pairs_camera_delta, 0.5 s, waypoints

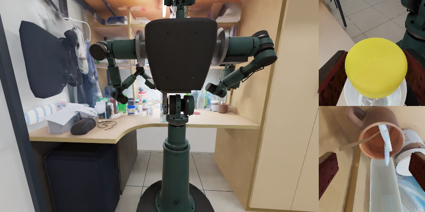R 611 -111 1079, 16 83 54, -92 -8 39, 61. L 37 -107 898, 66 62 -42, -62 15 -77, 40. Camera 304, 0 -98 -20

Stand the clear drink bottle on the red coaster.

R: position x=-1 y=+2 z=+0 rotation rx=-0.3 ry=+0.2 rz=+0.1 grip=-1 | L: position x=+69 y=-105 z=+30 rotation rx=+0.1 ry=+0.0 rz=-0.1 grip=-12
